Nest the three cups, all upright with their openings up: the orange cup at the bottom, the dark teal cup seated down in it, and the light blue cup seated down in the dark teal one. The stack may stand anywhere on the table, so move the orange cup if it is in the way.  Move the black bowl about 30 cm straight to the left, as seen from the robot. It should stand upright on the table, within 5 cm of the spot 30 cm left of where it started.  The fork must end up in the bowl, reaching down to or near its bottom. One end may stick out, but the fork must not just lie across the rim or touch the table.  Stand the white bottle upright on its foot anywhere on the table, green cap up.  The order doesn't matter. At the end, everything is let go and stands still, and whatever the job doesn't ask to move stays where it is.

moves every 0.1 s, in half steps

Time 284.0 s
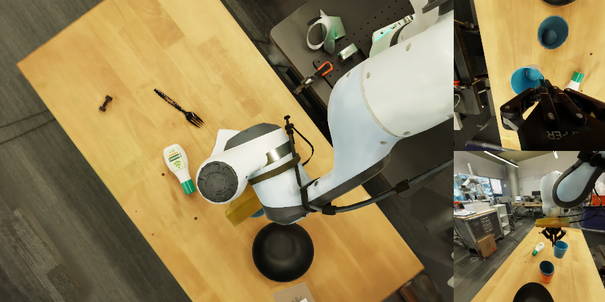C588 R513747248512599508420514441004e586608290

R520462416505504497497
R519468414505504497497
R517476415505504497497
R512486439505504497497
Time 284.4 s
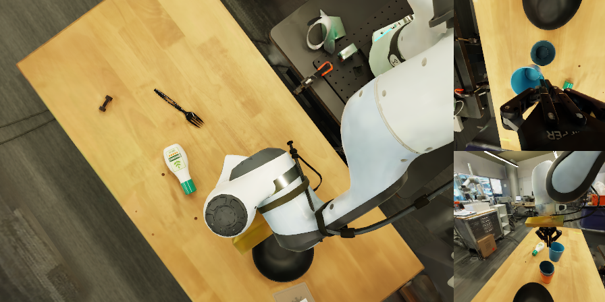C588 R517742235512599507420514441004e588609288

R508496443506504499497
R506504449507504496497
R504508450507504496497
R504508457507502496497
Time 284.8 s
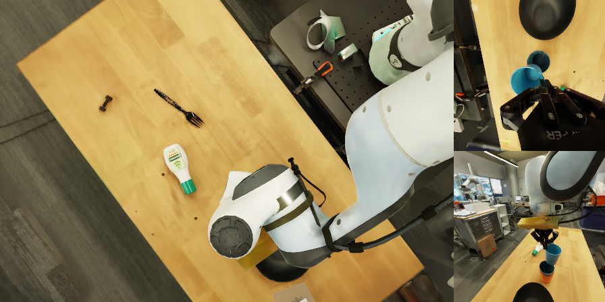C588 R518741228512599507420514441004e588610285

R503510460505504497497
R504512466505504497497
R504510470505504497497
R503510473505504497497
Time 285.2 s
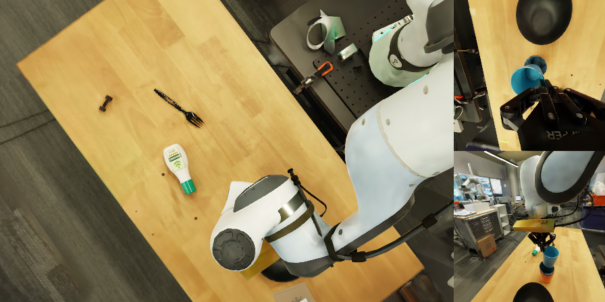C588 R519742224512599508420514441004e587611283

R503510473504504495497
R503510473504504495497
R503510473504504495497
R504508477504504495497
